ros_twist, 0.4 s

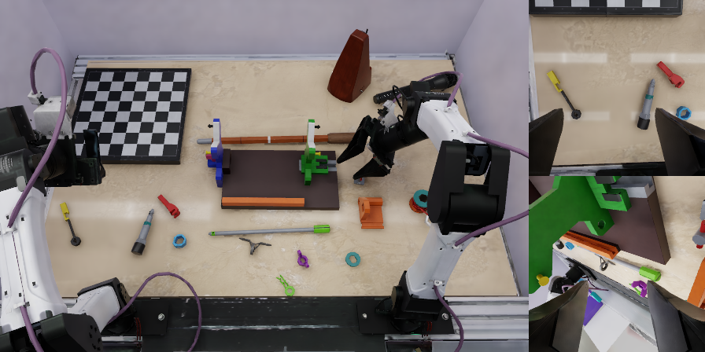R 323 -207 100, 7 65 -76, -38 -68 -62, 56. L 244 362 231, 64 0 -77, 0 -100 0, 86. Camera -165 -13 957, 48 1 -88, 0 -100 -1

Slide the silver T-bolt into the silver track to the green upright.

right_twist: {linear: {x: 0.003, y: -0.025, z: 0.001}, angular: {x: -0.17, y: 0.40, z: -0.57}}
right_gripper: {position: 0.055}
left_twist: {linear: {x: -0.001, y: 0.000, z: 0.000}, angular: {x: 0.00, y: 0.00, z: 0.00}}
left_gripper: {position: 0.087}
